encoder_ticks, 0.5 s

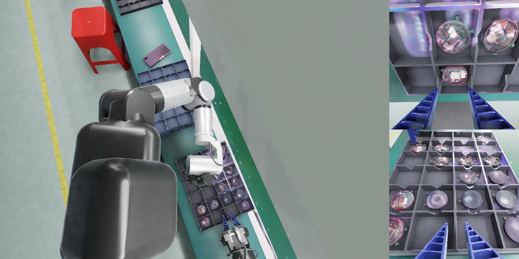R joints -52 -48 65 -50 46 -75 -34, 330 -147 41, -27 78 -56, 93 36 5, 26. L joints -51 36 -69 -120 63 89 -20, 151 43 45, -20 -7 -98, 35 -94 0, 46. Camera 182 20 1007, 0 25 -97, 100 -1 0
1460,1499,2786,1475,2575,1195,1663,26,1473,2463,1264,688,2766,3059,1823,46

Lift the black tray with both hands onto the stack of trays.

1459,1498,2787,1475,2574,1195,1662,25,1529,2643,1329,668,2865,2988,1994,24
